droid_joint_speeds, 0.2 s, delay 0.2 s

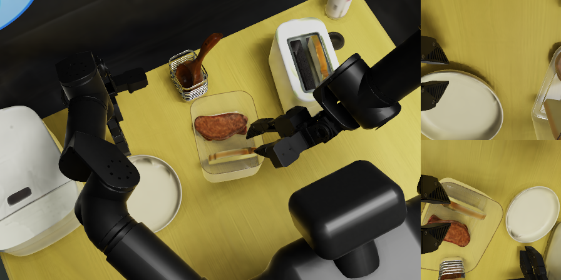R joints 29 -159 -26 -146 -89 8 -12, 324 -29 169, 30 40 -87, 92 10 37, 30. L joints 81 157 46 -51 40 14 -87, 483 252 66, -42 4 -91, -90 8 42, 26. Camera 27 241 1360, 28 -14 -95, -45 -89 0

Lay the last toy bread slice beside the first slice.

[-0.21, 0.05, -0.14, -0.11, 0.49, 0.37, 0.33, 0.72, 0.00, 0.00, 0.00, 0.00, 0.00, 0.00, 0.00, 0.76]
